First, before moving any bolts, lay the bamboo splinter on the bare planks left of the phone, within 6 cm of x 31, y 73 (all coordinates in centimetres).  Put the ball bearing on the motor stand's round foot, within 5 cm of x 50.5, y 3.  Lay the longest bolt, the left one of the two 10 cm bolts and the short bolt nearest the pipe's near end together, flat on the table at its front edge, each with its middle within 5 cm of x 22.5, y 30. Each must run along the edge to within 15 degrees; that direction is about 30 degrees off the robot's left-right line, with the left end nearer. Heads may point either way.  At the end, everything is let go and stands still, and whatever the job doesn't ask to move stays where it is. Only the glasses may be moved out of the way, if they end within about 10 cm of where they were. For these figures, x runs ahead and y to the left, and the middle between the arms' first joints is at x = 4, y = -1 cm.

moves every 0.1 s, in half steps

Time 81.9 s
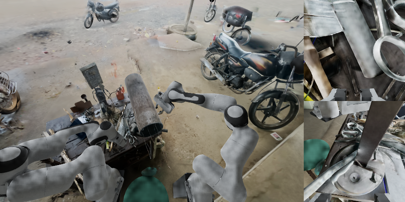C552 R509736404448576461441501581045e612661338 L420764345502600500587498450015e348651274

hold
L496500496
L496500496
L496500498
hold
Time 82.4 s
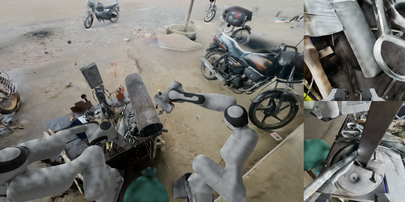C552 R509736404448576461441501581045e612661338 L420764345502600500587498450015e348652274

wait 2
L502504498498502498500
L504512496496502494500
L504520496496502494500
L504526498496502492500
L504528502498502494500
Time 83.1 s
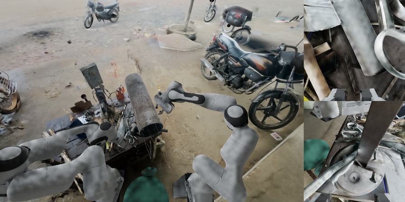C552 R509736404448576461441501581045e612661338 L419766344502600497587497450015e347653275

L506526506500502494500
L506522506
L504520508
L502520508e497506524
L502514508e499500522
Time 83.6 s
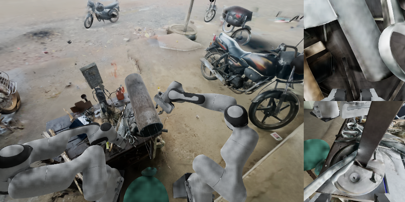C552 R509735404448576461441501581045e612661338 L419770344503600497586496449015e346656277

L502512508
L503510510
L502508508
L502506508
L502504506
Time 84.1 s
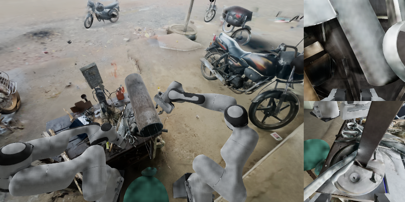C552 R509735404448576461441501581045e612661338 L419772344503600496586496449015e345657279

L504502506
L504502506
L504502506
L502502506
hold
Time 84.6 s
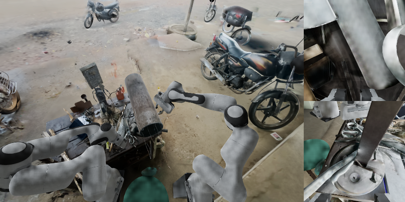C552 R509735404448576461441501581045e612661338 L420772345505600497586495450015e345657280

hold
hold
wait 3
L498504498
L498508496
L498510496
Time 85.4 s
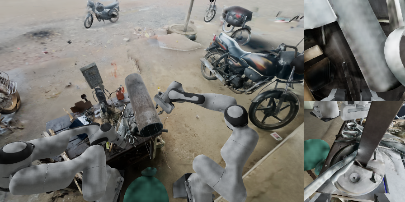C552 R509735404448576461441501581045e612661338 L420773345505600498586495450015e345657280

L500512498
L500510500
L500508502
L500504502
Le501496510
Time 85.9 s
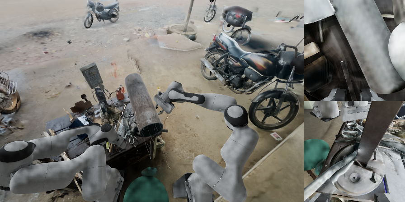C552 R509735404448576461441501581045e612661338 L420774344504600497586495450015e345658282

Le502496508
hold
hold
hold
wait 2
L498500498498500500495
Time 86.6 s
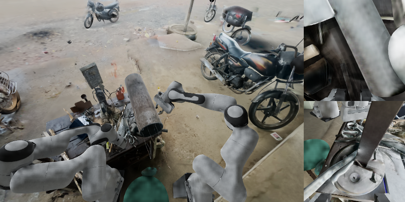C552 R509735404448576461441501581045e612661338 L420774345505600498586494450014e345658282

L498500498498500502495
L498500498498500502495
L500500498498500500495
L498500498498500500495
hold
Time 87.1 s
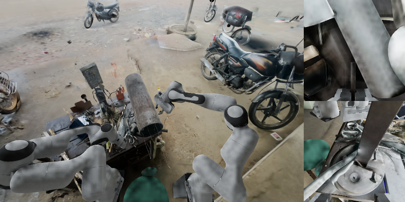C552 R509735404448576461441501581045e612661338 L420774345505600498586494450004e345658282

hold
hold
L498500498498500500509
hold
hold
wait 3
